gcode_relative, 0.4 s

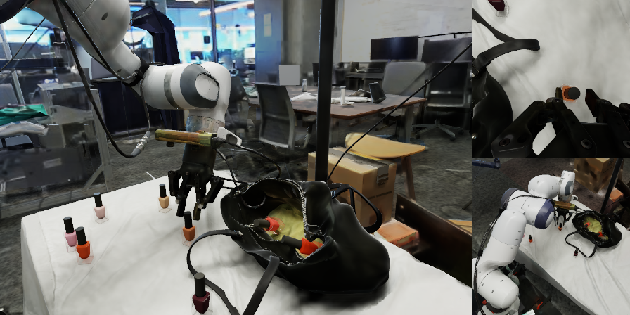R 584 149 75, -39 -23 -89, -51 86 0, 39. Camera 319 -477 421, 51 80 -31, 84 -55 -4

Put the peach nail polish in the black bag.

G91 G1 X-2.2 Y-0.9 Z-5.2 A0.0 B0.0 C0.0 S38.0
